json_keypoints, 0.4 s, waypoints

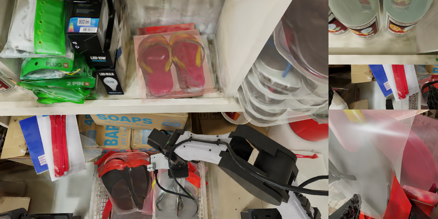R 171 -61 234, -18 -2 -98, 98 2 -18, 43. L 277 416 639, 47 -1 -88, -1 -100 1, 94. Camera 58 -2 1060, 40 -2 -92, -2 -100 1
{"right": {"points": [193.1, -58.2, 352.3, 140.4, -61.5, 240.0, 201.9, -60.4, 228.6]}, "left": {"points": [220.3, 417.8, 745.3, 276.2, 359.5, 639.8, 277.4, 473.5, 639.0]}}

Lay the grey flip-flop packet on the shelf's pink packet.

{"right": {"points": [189.5, -58.9, 338.9, 138.4, -60.6, 226.0, 199.7, -60.0, 215.4]}}
